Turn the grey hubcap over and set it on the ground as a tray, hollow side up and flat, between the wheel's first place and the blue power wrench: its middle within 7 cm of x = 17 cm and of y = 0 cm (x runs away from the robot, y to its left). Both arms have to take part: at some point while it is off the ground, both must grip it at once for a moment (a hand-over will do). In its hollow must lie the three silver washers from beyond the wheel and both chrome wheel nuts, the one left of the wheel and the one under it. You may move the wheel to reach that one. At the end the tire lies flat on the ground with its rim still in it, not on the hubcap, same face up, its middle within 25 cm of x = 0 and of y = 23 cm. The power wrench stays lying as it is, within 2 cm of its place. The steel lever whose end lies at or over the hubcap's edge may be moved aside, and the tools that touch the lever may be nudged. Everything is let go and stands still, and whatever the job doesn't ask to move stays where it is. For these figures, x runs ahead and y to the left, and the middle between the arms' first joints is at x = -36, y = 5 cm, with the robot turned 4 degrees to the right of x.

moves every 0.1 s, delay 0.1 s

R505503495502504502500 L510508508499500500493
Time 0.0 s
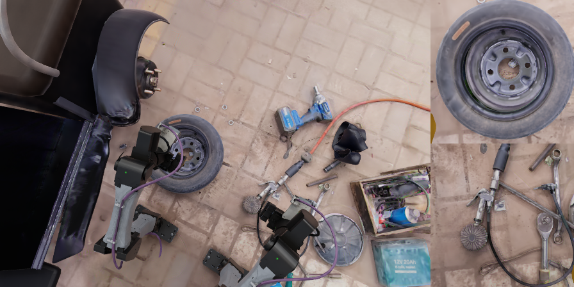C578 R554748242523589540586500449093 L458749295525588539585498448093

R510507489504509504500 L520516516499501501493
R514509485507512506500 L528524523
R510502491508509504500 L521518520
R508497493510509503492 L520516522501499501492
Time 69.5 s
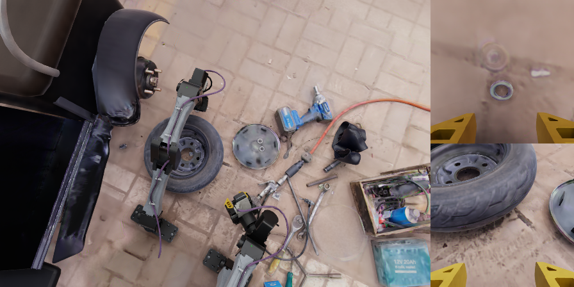C578 R514788258457548577588502548042 L477812356504599514597500478036

L501496502
L501496502
L501497502
L501497501
L501498501
L500509502499499500500
L499519502498499501500
L498526502497499501500
L497529501496499501500
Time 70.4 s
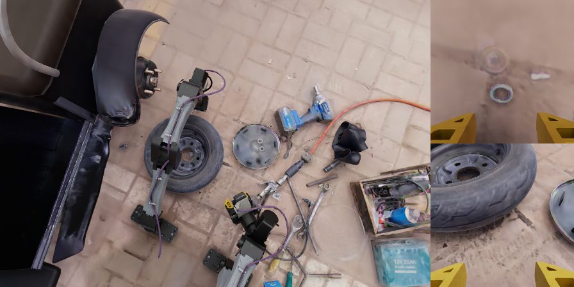C578 R514788258457548577588502548042 L477814356503599514598500478036

L497523502497499501500
L498519502
L498514504
L498511505501499500500
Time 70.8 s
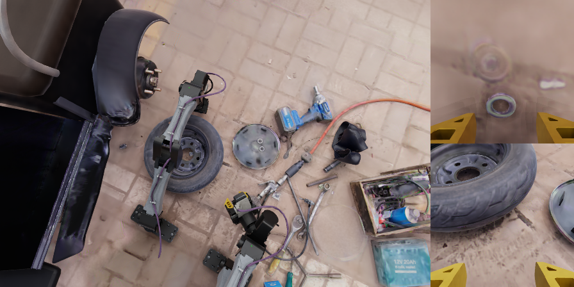C578 R514788258457548577588502548042 L477820355502600509598500478036

L498514503
L497515502499499500500
L497518501
L497520500
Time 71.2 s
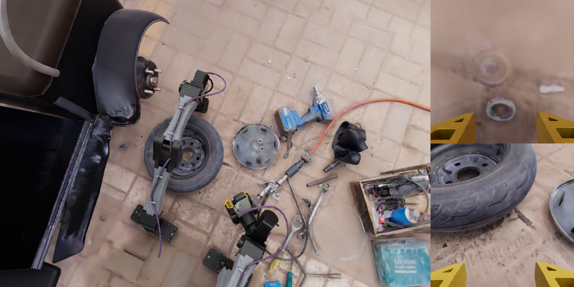C578 R514788258457548577588502548042 L477821356502599510598500478036

L497520500
L497517500
L497515501
L497513500
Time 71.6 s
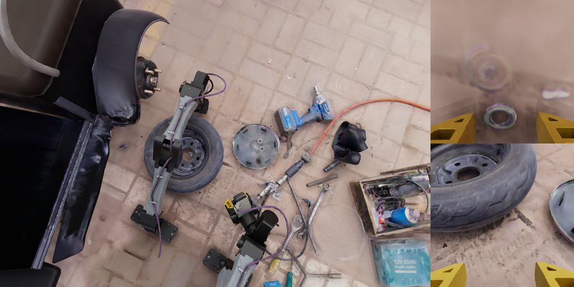C578 R514788258457548577588502548042 L477823356502600510598500478036

L497513500
L497513499
L497513499
L497512499
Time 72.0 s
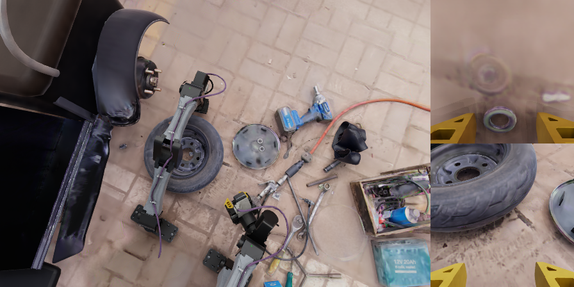C578 R514788258457548577588502548042 L477824356502600510598500478036

L497507500
L498506501
L498506501
L498506501
L498506501
L498506501
L498506501
L498506501
L498506501
L498506501
L498505501
L498505501499499500463
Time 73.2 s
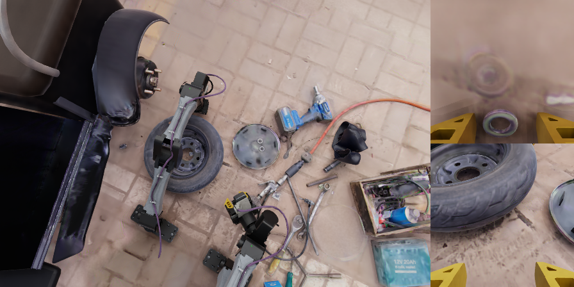C578 R514788258457548577588502548042 L477825356502600509598500479036

L498505501499499500463
L499506499499500501478
L499505499499500501478
L499505499499500501478
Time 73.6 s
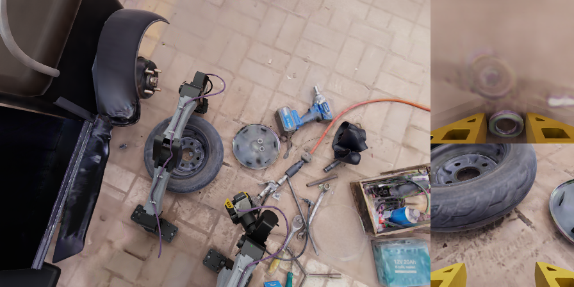C578 R514788258457548577588502548042 L477825356503600509598499479022

L499488499502502500490
L499470500505503499490
L499454499508505498490
L499437500510506498490
L502423500513508497490
L504425503513507496490
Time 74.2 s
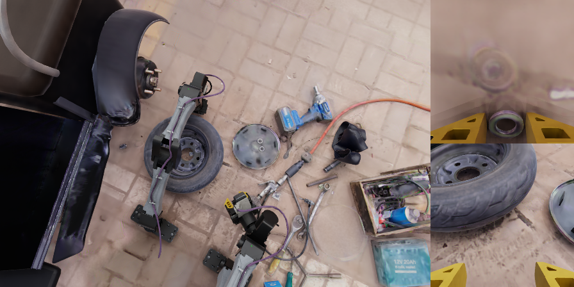C578 R514788258457548577588502548042 L476823356503599510597499477022

L506419499514507496490
L518430490512509496490
L530440480510512497490
L533448479509512497490
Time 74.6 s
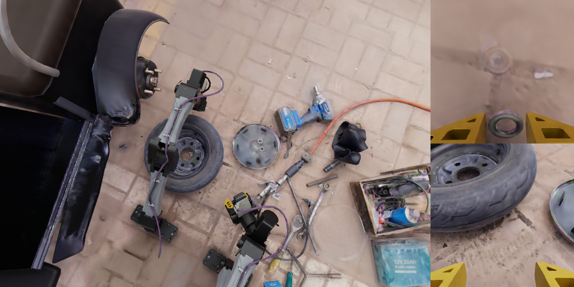C578 R514788258457548577588502548042 L476812356505598517597499474022

L544453477509514496490
L547456477510514496490
L548457477510513495490
L537456484510511495490
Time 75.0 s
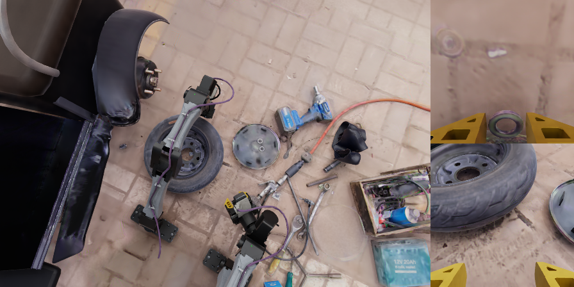C578 R514788258457548577588502548042 L487810348506599515593499464022

L537455485510510495490
L538455482510510495490
L543456477509512495490
L538456480509510495490
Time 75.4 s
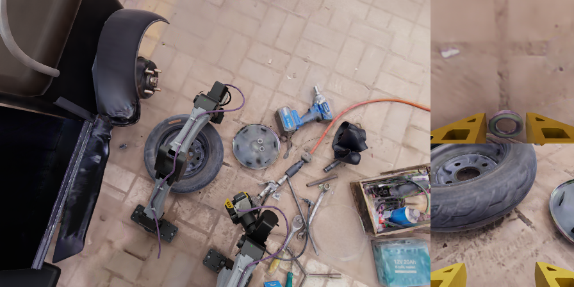C578 R514788258457548577588502548042 L496810343508598515590499456022

L539456480509510494490
L538456480509510494490
L542456477509511494490
L535456481509509494490
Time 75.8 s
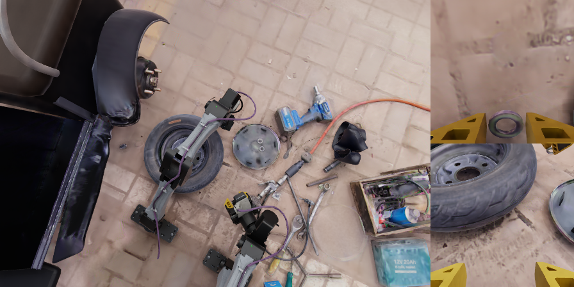C578 R514788258457548577588502548042 L507810336510598515585499448022

L538456479509510494490
L539456480509509493490
L543456478509510493490
L538456483509508493490
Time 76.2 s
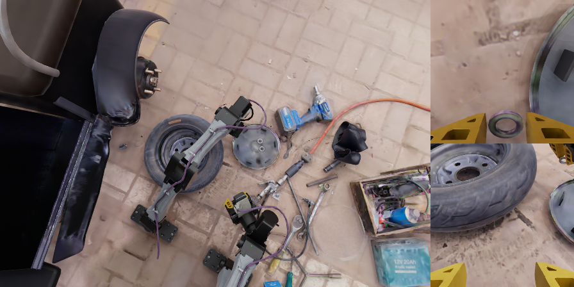C578 R514788258457548577588502548042 L516810329512598514580499440022

L540458483508509493490
L539465482507509494490
L539473479505509496490
L535489476502509499490
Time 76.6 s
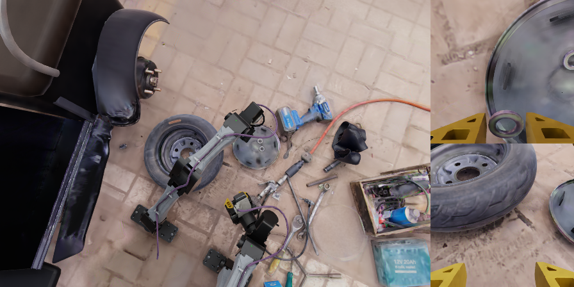C578 R514788258457548577588502548042 L528805325518597519575499434022

L529501477500508501490
L516510483498505503490
L508513489498503504490
L505514493498502504490
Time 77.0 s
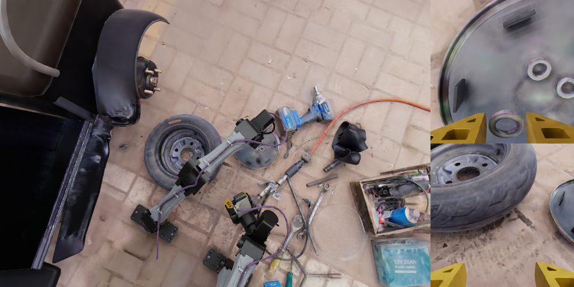C578 R514788258457548577588502548042 L536812320517597515570499429022

L505514494498502504490
L505501494
L505488494
L505477494502502499514
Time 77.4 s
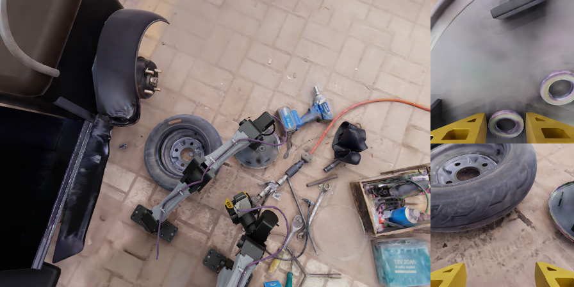C578 R514788258457548577588502548042 L536823320511599510570499429022

L505476494502502498511
L505477494502502499510
L504478494
L504479494
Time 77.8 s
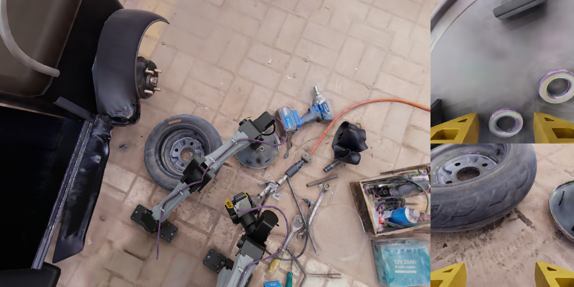C578 R514788258457548577588502548042 L536823320512599510570499429032

L503482496
L502463499504494495500
L502441503506486490500
L502422504507480485500
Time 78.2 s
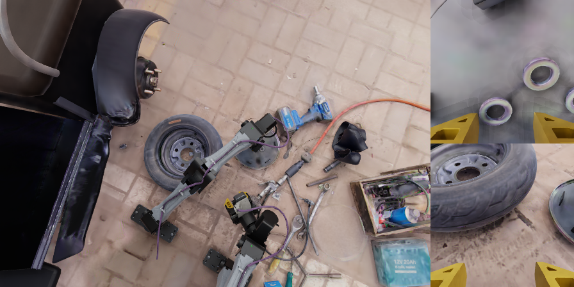C578 R514788258457548577588502548042 L537820318512599510571499429032

L501416502507478484500
L492432497505476486500
L484454493502474490500
L473478488498473493507
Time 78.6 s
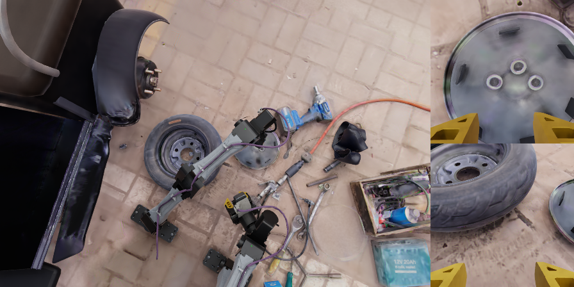C578 R514788258457548577588502548042 L536795317523595520583491444032

L471488490499472494507
L468493490500471493509
L467492494502470492506
L466491495503470492508
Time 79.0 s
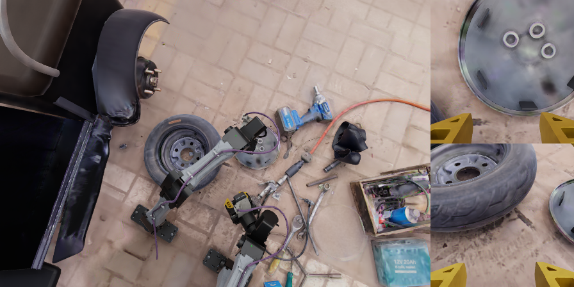C578 R514788258457548577588502548042 L525793308518597517594489467042

L467491496503470492505
L465493497502470492508
L462495496502469493506
L460497496501468494508
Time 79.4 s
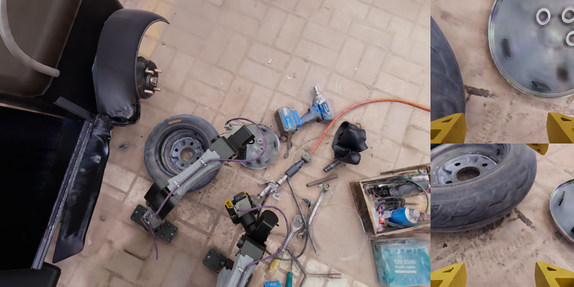C578 R514788258457548577588502548042 L513792301516597519599485493052

L459497495501469494505
L459498494501469494508
L458499493501469495506
L458499492500469495508
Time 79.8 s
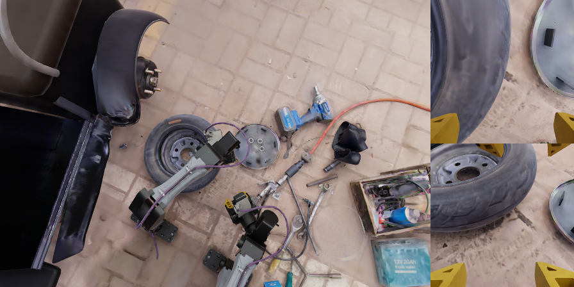C578 R514788258457548577588502548042 L501791295513597519596483521061

L458500491500469496505
L456502490499469496508
L455503488499470497506
L454504486498470497508
